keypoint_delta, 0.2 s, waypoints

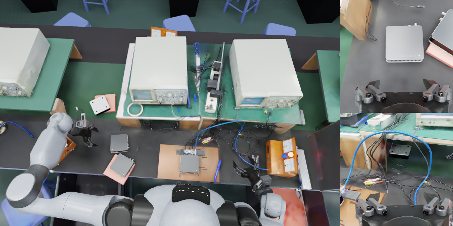R 386 1149 249, -18 56 81, 98 0 21, 90. L -437 1203 382, 29 96 2, 10 -1 -99, 89. Camera 1307, 0 91 42, 100 0 0

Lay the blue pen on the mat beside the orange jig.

L500498501501501497500499506
